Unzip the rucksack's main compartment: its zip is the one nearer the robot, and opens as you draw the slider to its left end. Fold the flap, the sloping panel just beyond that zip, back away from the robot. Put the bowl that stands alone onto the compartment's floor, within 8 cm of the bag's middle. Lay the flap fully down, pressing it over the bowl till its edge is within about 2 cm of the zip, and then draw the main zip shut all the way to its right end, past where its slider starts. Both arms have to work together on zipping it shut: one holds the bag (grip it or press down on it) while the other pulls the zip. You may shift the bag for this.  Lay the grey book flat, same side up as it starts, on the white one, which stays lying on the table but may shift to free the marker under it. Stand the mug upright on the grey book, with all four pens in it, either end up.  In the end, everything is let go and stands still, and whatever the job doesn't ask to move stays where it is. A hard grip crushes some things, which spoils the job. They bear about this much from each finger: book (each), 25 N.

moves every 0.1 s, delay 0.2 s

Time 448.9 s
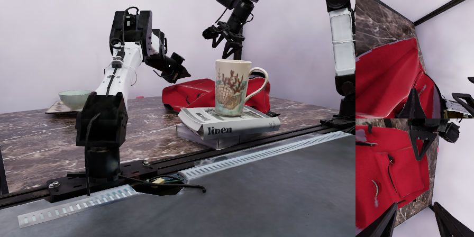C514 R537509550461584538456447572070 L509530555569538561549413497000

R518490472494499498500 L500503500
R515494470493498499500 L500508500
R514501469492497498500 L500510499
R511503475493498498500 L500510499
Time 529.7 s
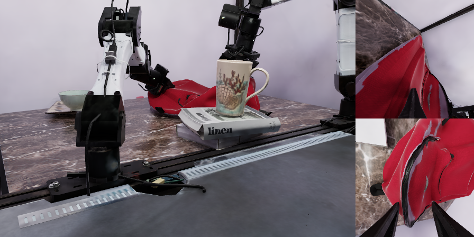C514 R546527520479595521429470564063 L493540551564536568549413500000

R479475521502501505500
R476472522504501508500
R477472522505501508500
R480475520505501507500
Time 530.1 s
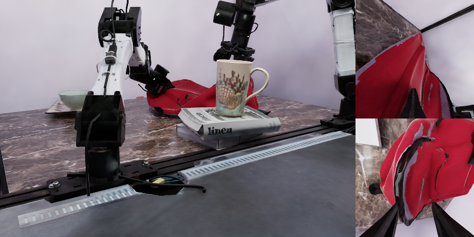C514 R540522525476594523431467564064 L493540551564536568550413500000

R482475520505501507500
R489480516504501505500
R494485513503501503500
R498490510503500502500
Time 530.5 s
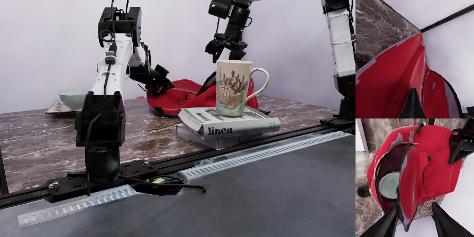C514 R535518528471592525433462564064 L493540551564536568550413500000

R499492509
R500492508
R500492508
R500492508
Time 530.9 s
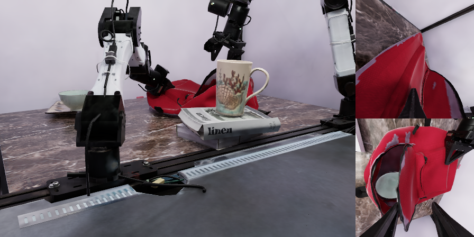C514 R535517529471592526433461563064 L493540551564536568550413500000

R499493506
R500495503
R500497501
hold
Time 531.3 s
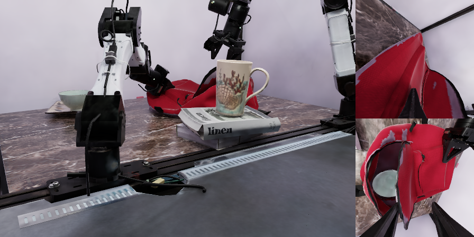C514 R534515531470591527433459563064 L493540551564536568550413500000

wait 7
R494495507501499500500
R487491515503498501500
R479488523504498502500
R476495525505499502500
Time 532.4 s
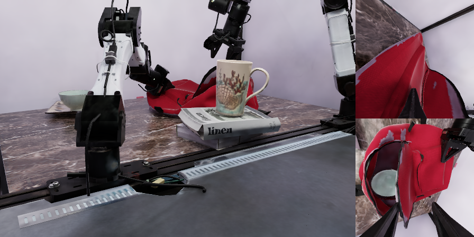C514 R532511533466589529435455561064 L493540551564536568550413500000

R474499525505500502500
R472498525506500503500
R467495527507500507500
R463494529509500509500
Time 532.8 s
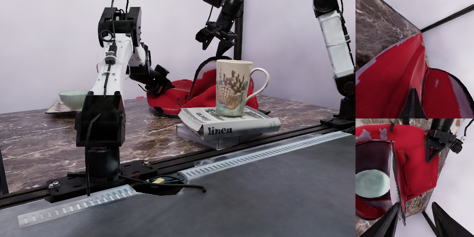C514 R525508540463587533437450559064 L493540551564536568550413500000

R462496530509500511500
R459496531510500512500
R461500530510500512500
R462503529509500511500
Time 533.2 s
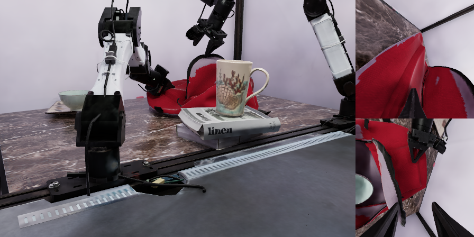C514 R516506548456581540441441555064 L493540551564537568550413500000

R474514521505500505500
R485524515502501500500
R505523500497501493500
R521519488493501488500
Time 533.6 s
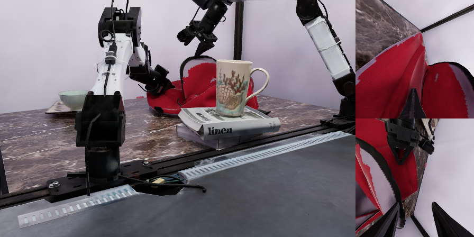C514 R509508554452576544445435552064 L493540551564537568550413500000

R531516480491501485500
R538509474489502484500
R541499469488502485500
R541490469488503487500
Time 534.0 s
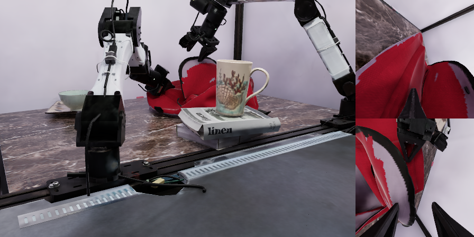C514 R515513552461583540438445556064 L493540551564537568550413500000

R540481464487502490500
R539474460487501492500
R533477460487500494500
R527482462488499495500
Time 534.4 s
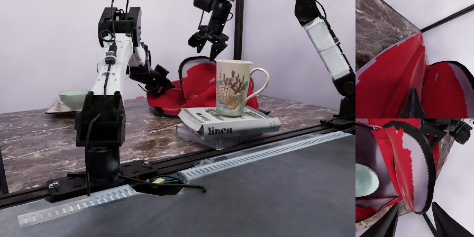C514 R525509547472590533434457561064 L493540551564537568550413500000

R520490466489499495500
R516497471490499495500
R513499474491500496500
R512502477492500496500
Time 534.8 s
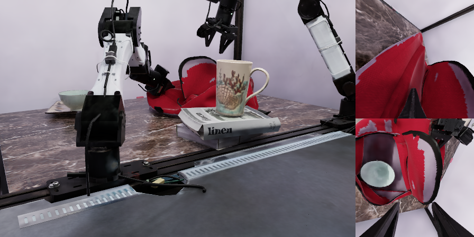C514 R532504540476594526432465564064 L493540551564537568550413500000

R511502477492500496500
R510501478493499496500
R510500478493499497500
R507499480494499498500
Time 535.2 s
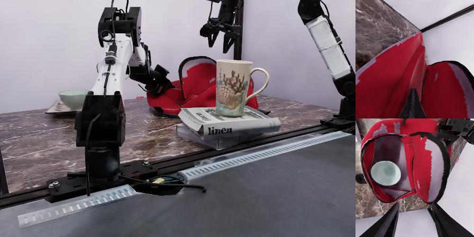C514 R534505538480595522431470566064 L493540551564537568549413500000

R505498483495499499500
R503497484496500500500
R503497485496500500500
R502497485496500500500
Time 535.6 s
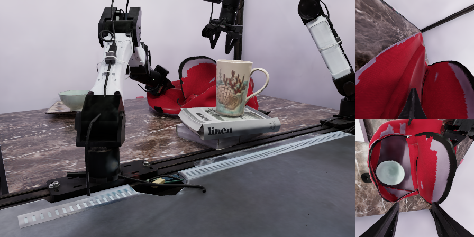C514 R535506537481596521430472566064 L493540551564537568549413500000

R502497486496500500500
R501496487497500501500
R501497492
R502497496
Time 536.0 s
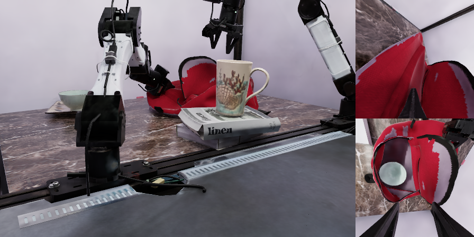C514 R535505534482597518430474566064 L493540551564537568549413500000

R502500499
R501504501
R501506501
R500506501
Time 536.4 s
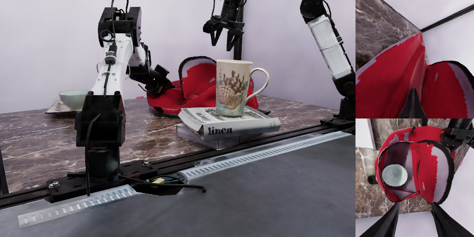C514 R536503533479596518431473567064 L493540551564537568549413500000

R500505501
R500504502
R500504501
R499503502
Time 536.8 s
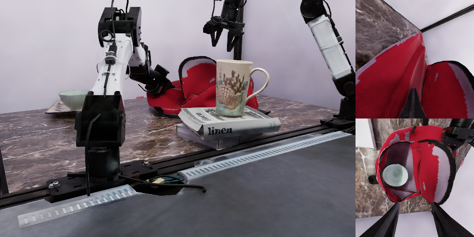C514 R536504533480596518431473567064 L493540550564537568549413500000

R498501502
R498500502
R498500502
R484505498497498505491
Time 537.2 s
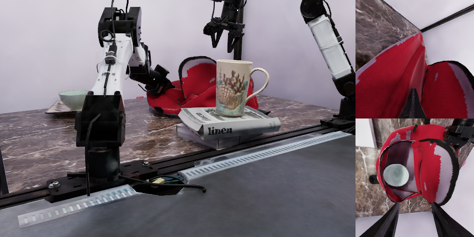C514 R536505532481597517430474567062 L493540550564537568549413500000

R470510493494496510491
R462513491491495513482
R475527495488495514482
R490538499485495514482
R502537503485496514482
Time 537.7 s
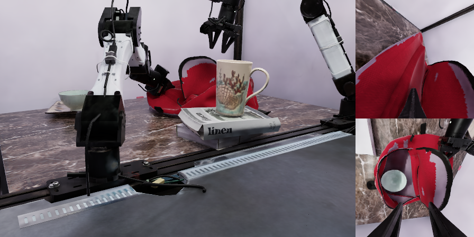C514 R530507530473596511431473567042 L493540550564537568549413500000

R500523512492499516482
R493515514499500515482
R490511509501499511485
R490521505501498507488
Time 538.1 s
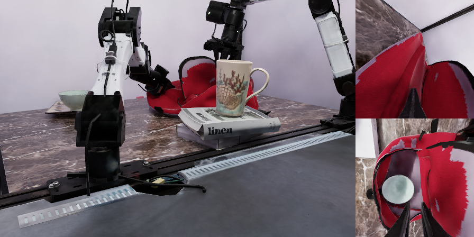C514 R535523532470595498433480572017 L493540550564537568549413500000

R491528505501498505491
R497537502500498502500
R500541500499498501500
R498528501
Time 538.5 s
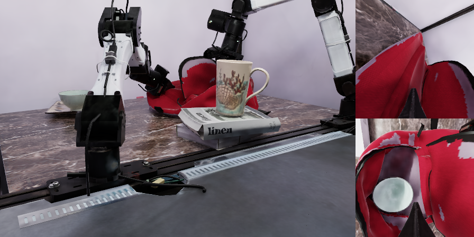C514 R535533532469595498433480572000 L493540550564537568549413500000

R498523501499499501500
R499520502499499501500
R500525501
R501529500
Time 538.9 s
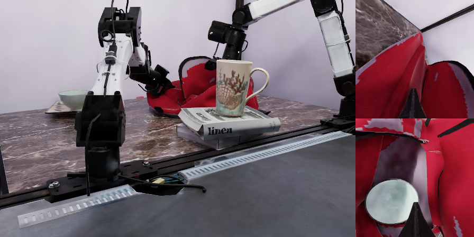C514 R535539532469595498433480572000 L493540550564537568549413500000

R499529502
R498529503499499500500
R497524505500500500500
R496518506501500501500
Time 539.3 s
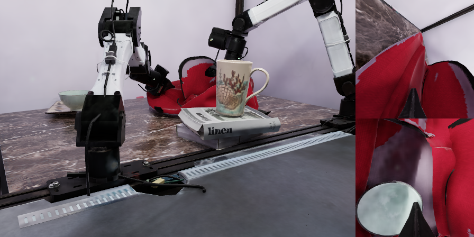C514 R536546531470595497433481572000 L493540550564537568549413500000

R495512508502501502500
R494510509503501503500
R493509510503501504500
R492508512504502504500
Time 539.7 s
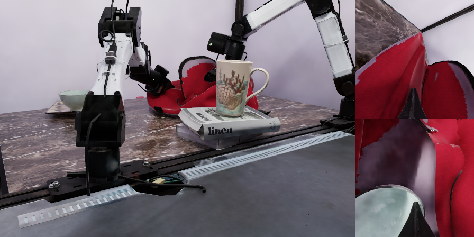C514 R535549532469595498433480572000 L493540550564537568549413500000

R491507513504502504500
R491506514505502504500
R492507513505502504500
R493508513504503503500
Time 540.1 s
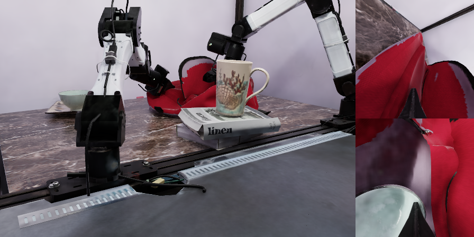C514 R533549533466594500434476571000 L493540550564537568549413500000

R494509512504503503500
R495508511503503502500
R496510511503503502500
R496510510503503502500
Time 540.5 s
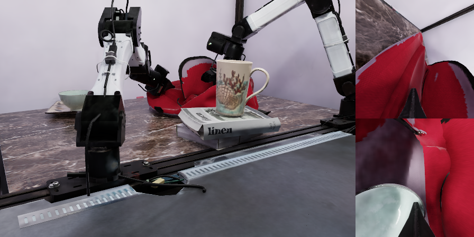C514 R531549535463593503435472571000 L493540550564537568549413500000

R497510509502502501500
R498509508502502501500
R499509508
R500509507
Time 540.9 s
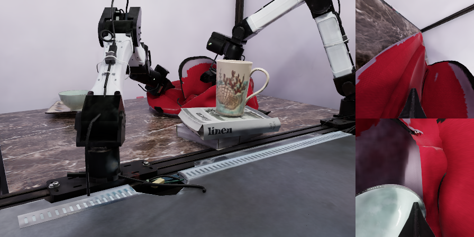C514 R530549535461592504436470571000 L493540550564537568549413500000

R500509507
R501509507
R501509506
R502508505
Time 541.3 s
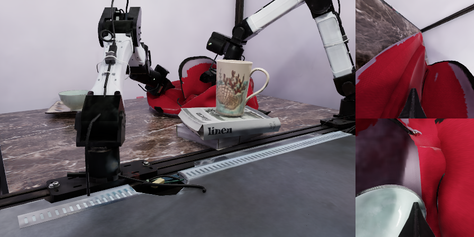C514 R530550536460591505437468571000 L493540550564537568549413500000

R503505502
R502501500
hold
hold
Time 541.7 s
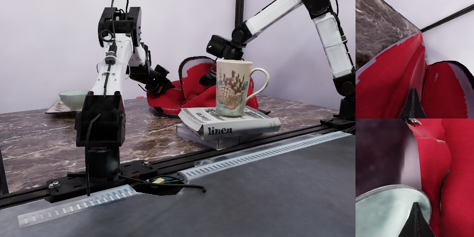C514 R530552537461592506437469571000 L493540550564537568549413500000

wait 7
R499498501
R498498501501501501500
R497497502
R496497503502501502500
R495496504502501503500
R494495505502500503500
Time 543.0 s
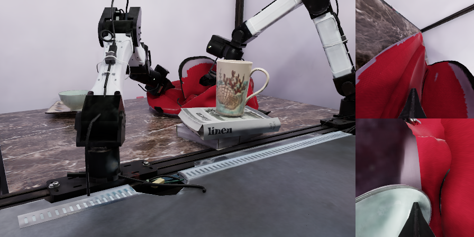C514 R530552537461592506438469572000 L493540550564537568549413500000

R493495505503500504500
R492494506503500504500
R492494505503500504500
R492494505502500503500
